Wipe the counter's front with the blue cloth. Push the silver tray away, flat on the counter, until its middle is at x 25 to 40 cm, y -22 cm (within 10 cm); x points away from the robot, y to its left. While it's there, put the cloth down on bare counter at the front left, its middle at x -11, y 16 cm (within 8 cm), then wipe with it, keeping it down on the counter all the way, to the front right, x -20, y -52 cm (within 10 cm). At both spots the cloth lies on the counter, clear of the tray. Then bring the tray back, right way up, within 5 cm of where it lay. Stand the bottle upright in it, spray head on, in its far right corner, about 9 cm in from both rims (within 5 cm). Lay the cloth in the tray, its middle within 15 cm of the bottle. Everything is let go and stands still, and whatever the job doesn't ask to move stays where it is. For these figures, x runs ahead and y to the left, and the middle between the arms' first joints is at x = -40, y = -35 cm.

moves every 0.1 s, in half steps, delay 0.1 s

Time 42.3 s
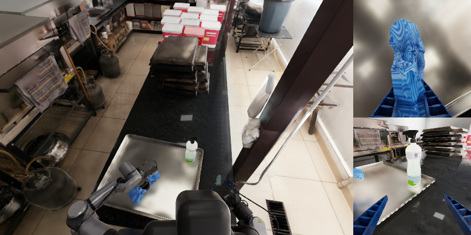C548 R570770363450514585586501551100e596742240 L457787368519595523565505424032e404713303

L603496554522540502490
L601498554522540504490
L604498552522540504490
L604498552520540502490
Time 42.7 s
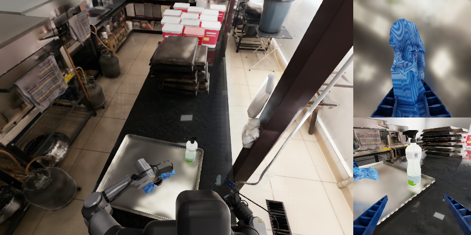C548 R570770363450514585586501551100e596742240 L481786380526591532536522409032e416719315

L604498552520540502490
L601498554522540504490
L601498554522540504490
L601498554522540504490
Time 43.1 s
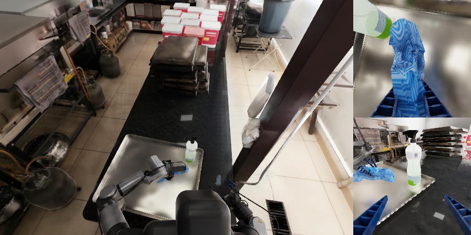C548 R570770363450514585586501551100e596742240 L502785391535586537507536407032e430721324

L598504549520536504490
L594510543518534504490
L576540525510522503490
L561566510504512500490e571532495
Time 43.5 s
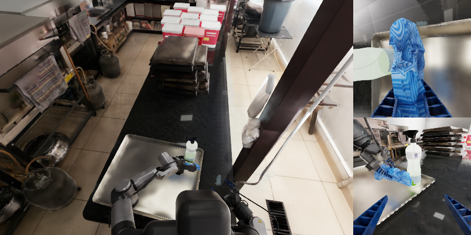C548 R570770363450514585586501551100e596742240 L522786401543582539484549414032e445722330

L541574496e555536487
L531568489
L513540493500498502540
L501518494500500502540
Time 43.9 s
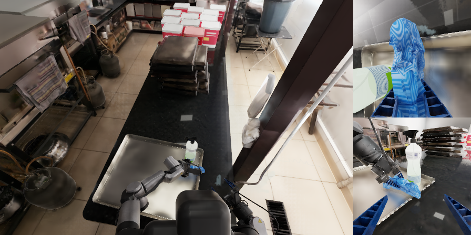C548 R570770363450514585586501551100e596742240 L531797401544581538480550416032e456726329

L494504499500500500540
L494506499500500500527
L496506498498500500513
L498504498498500502506
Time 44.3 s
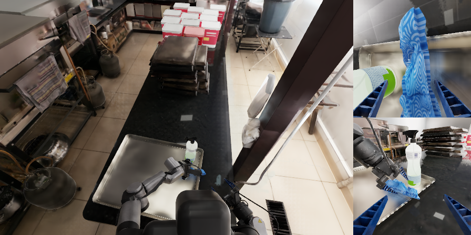C548 R570770363450514585586501551100e596742240 L531799401544581538480550416081e456727328

L498504500
hold
hold
hold
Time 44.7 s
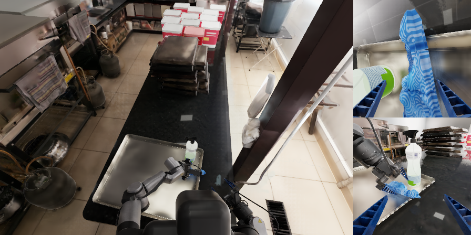C548 R570770363450514585586501551100e596742240 L531800401544582538480550415085e457727328

hold
L493458493
L487418487
L481398488
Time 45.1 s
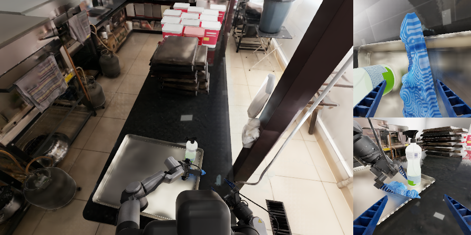C548 R570770363450514585586501551100e596742240 L530795399543582537480549415085e454726329

L480404480
L465432450
L453456423
L441478406e414520456
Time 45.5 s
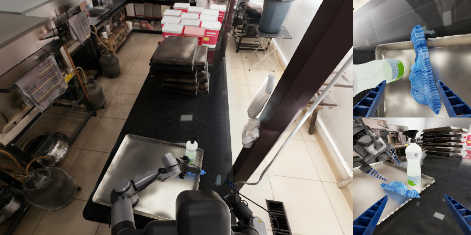C548 R570770363450514585586501551100e596742240 L525778392544582538480550415085e441721329

L441478404e418520450
L441478404
L439478404
L463488442
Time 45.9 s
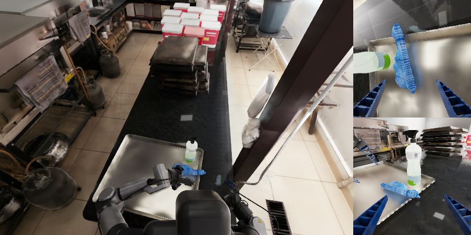C548 R570770363450514585586501551100e596742240 L513773372544582538480550415085e426724320

L486498483
L498500500
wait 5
L491520533494492503500
L484540567485484507500
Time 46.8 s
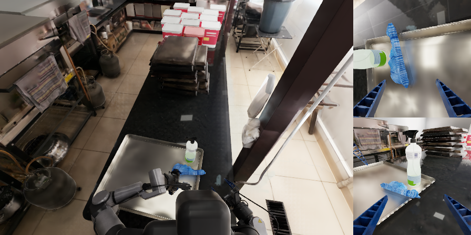C548 R570770363450514585586501551100e596742240 L510772368544582538480550415085e421723317

L482546583481480508506
L484546583481480508506
L484546581483480508507
L484546581483480508500
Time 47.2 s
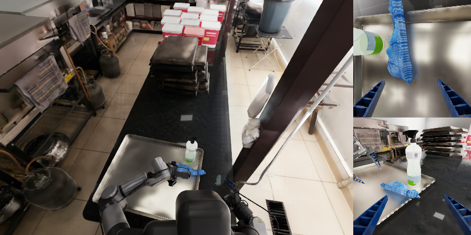C548 R570770363450514585586501551100e596742240 L505783384533589532491537407090e431723324

L494550568485486507500
L501554554489488505500
L511560535494494503500
L518562524
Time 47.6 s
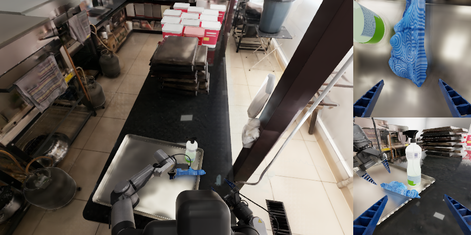C548 R570770363450514585586501551100e596742240 L504794397526593526498528404093e445722329

L517552516
L513538511
L507520509502500500460
L506510505502500500460
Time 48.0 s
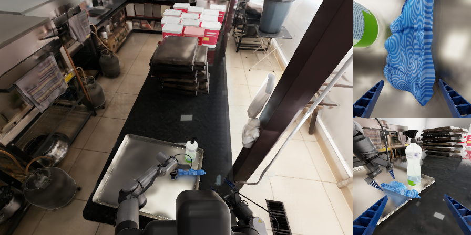C548 R570770363450514585586501551100e596742240 L507803400526593526499527404087e453724330

L502508502500500500460
L502510500500500500460
L502506502500500500460
L502504500500500500465
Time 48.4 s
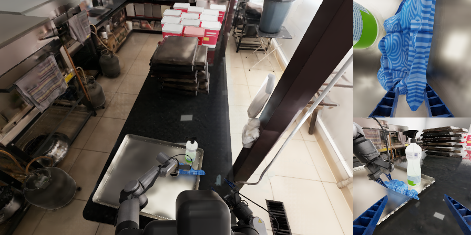C548 R570770363450514585586501551100e596742240 L507805401526593527499528404029e454724330

L489486509500500500479
L478470516500500500479
L469468533508506503479
L468476539516512505490
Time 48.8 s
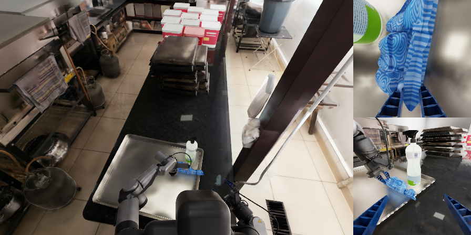C548 R570770363450514585586501551100e596742240 L504802403526593527498528404021e453723331

L463490547525518508490
L461498555531524511490
L459508552531526513490
L459506554531524513490
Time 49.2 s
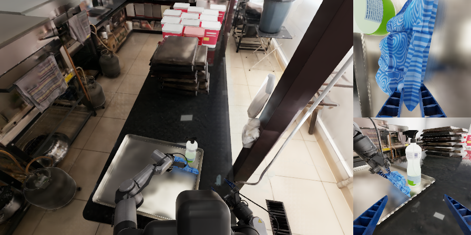C548 R570770363450514585586501551100e596742240 L497800413525588540482545413021e449722330

L471506529517514508490
L487504507
hold
hold
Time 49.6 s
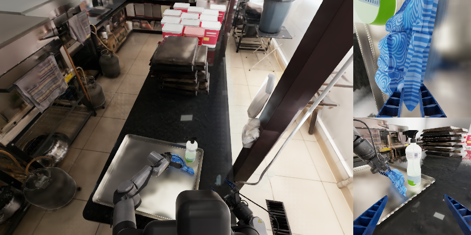C548 R570770363450514585586501551100e596742240 L493800418525585547472553420021e447723329

hold
L500508500
L500516500
L500514498500498500538
L500506498498498500538
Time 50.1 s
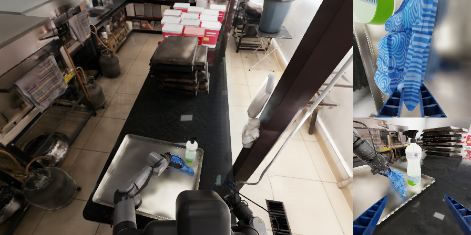C548 R570770363450514585586501551100e596742240 L493802419525584547472553420024e447724329

L500500500500500500530
L502498500500500500511
L495464489
L488432477
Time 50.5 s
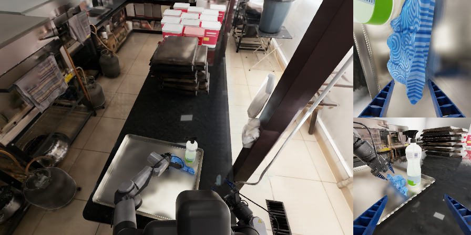C548 R570770363450514585586501551100e596742240 L493801418525585547473553419057e446723329

L473418465
L468424455
L452432439500502500512
L443436424500502500512
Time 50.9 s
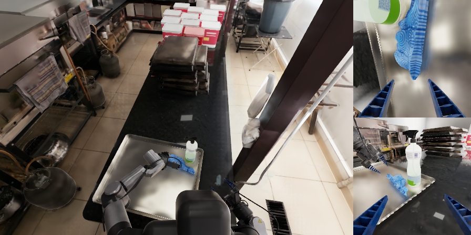C548 R570770363450514585586501551100e596742240 L489788411525585547473553419057e433720327

L433440417500500500515e405484441
L435440418500500500509e413480438
L435440418500500500513
L435440418500500500509
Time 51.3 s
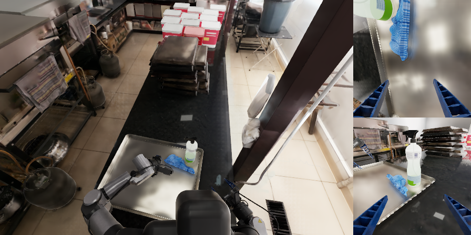C548 R570770363450514585586501551100e596742240 L475773393525585547473553420077e413715315

L462464452500500500506
L485490485
hold
hold
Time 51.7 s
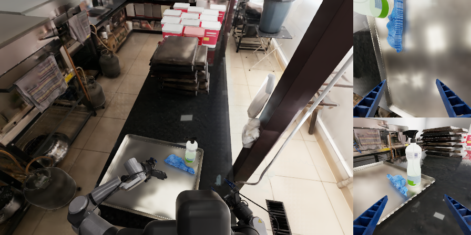C548 R570770363450514585586501551100e596742240 L469767385525585547473553420085e405709308

hold
hold
hold
hold
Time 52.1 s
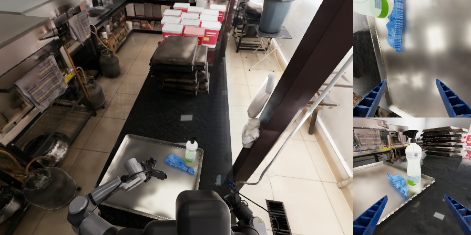C548 R570770363450514585586501551100e596742240 L468768385525585547473553420085e405709308

hold
hold
hold
hold
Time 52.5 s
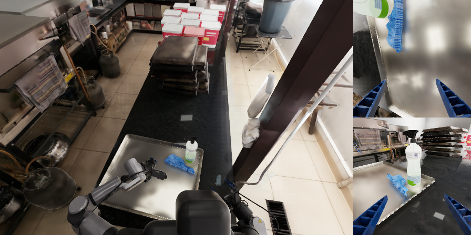C548 R570770363450514585586501551100e596742240 L468767385525585547473553420085e405709308

hold
hold
hold
hold
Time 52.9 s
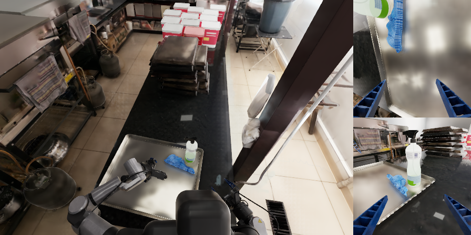C548 R570770363450514585586501551100e596742240 L468767385525585547473553420085e405709308

done
